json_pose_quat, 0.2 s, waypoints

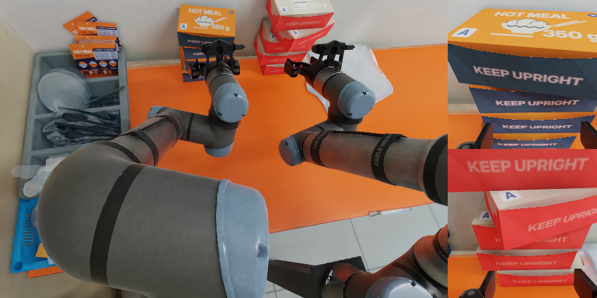R 697 -316 174, 86 0 -50, 0 -100 0, 81. L 728 -25 170, 86 -1 -50, -1 -100 0, 87. Camera 187 83 770, 36 -15 -92, -17 -98 9
{"right": {"position": [0.697, -0.316, 0.174], "rotation": [0.000, -0.867, 0.003, -0.498], "gripper": 0.081}, "left": {"position": [0.728, -0.025, 0.170], "rotation": [0.003, 0.867, -0.003, 0.498], "gripper": 0.087}}

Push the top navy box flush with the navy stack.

{"right": {"position": [0.694, -0.328, 0.199], "rotation": [0.000, -0.867, 0.002, -0.499], "gripper": 0.066}, "left": {"position": [0.744, -0.020, 0.181], "rotation": [0.003, 0.866, -0.003, 0.499], "gripper": 0.088}}
